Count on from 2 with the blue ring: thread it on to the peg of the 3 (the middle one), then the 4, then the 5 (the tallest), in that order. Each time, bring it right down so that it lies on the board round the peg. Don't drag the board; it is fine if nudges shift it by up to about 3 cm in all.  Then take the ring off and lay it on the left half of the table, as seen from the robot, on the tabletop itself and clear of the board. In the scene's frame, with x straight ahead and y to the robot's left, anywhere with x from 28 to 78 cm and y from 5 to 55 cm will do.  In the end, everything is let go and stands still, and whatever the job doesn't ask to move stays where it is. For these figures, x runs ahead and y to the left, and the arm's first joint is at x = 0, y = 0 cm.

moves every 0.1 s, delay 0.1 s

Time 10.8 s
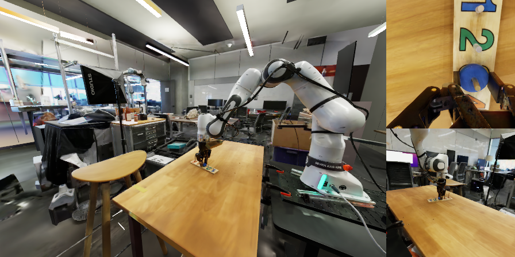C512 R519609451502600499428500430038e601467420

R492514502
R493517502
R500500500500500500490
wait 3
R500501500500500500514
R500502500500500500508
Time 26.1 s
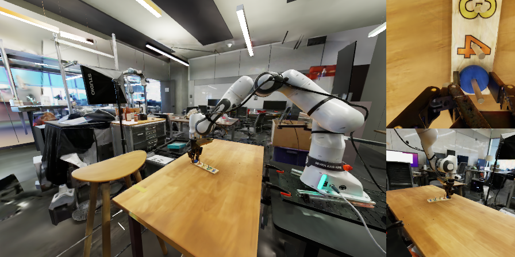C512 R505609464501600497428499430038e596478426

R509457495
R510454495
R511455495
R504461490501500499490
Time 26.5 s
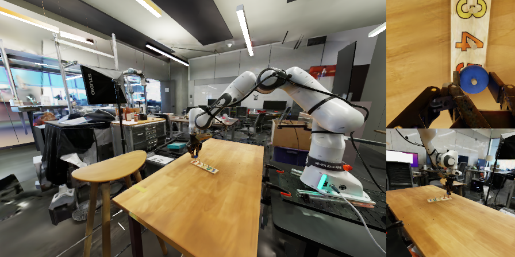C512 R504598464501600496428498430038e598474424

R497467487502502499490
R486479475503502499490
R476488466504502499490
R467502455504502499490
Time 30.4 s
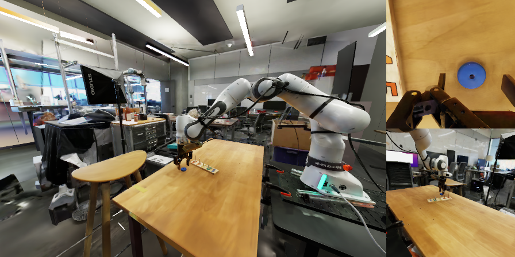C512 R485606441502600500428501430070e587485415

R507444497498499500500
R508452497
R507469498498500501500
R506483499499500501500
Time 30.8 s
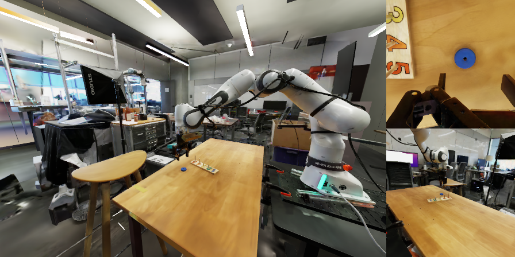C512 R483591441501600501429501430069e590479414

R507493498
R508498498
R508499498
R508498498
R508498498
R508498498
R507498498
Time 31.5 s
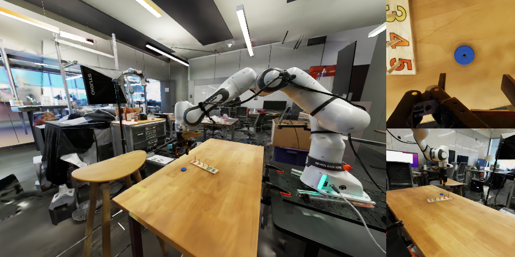C512 R484590441501600501429501430069e591478414

R505497498
R502497498
R500498498
R498499498
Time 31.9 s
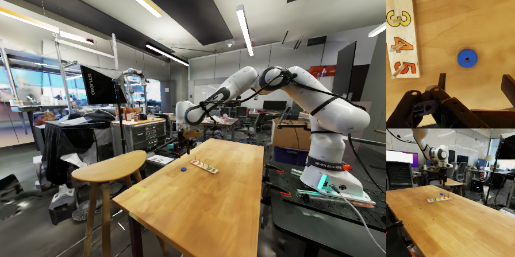C512 R486589441502600500428501431069e592476414

R498501499
R497502500
R498502500
R498501501
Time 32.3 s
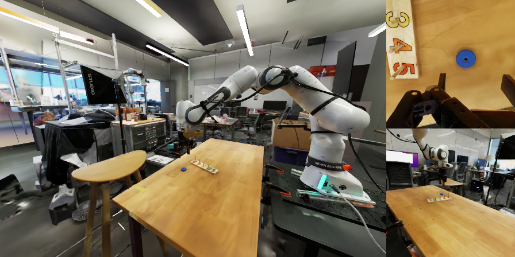C512 R486589441501600500428500430069e592475414

R498501501
R498501501
R498501501
R498501500
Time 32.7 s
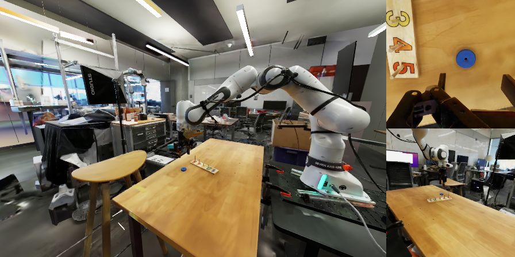C512 R486589441501600500429500430069e592476414

R498501500
R498501500
R498501500
R498501500
R498501500
R498501500
R498501500
R498501500
R498501500
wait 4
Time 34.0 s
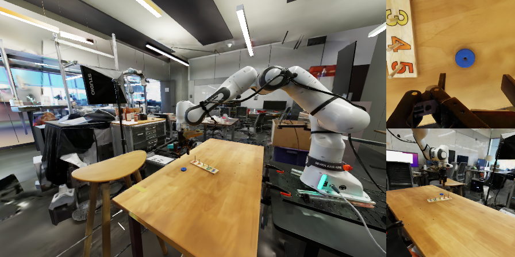C512 R485590441500600500429500430069e592476414

hold
hold
hold
hold
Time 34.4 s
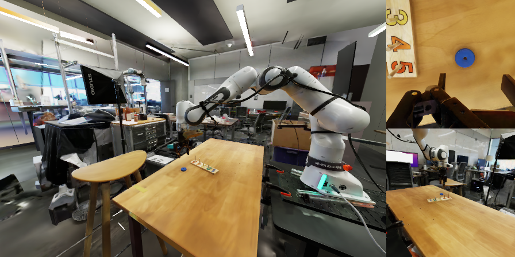C512 R485589441500600500429500430069e592476414

done
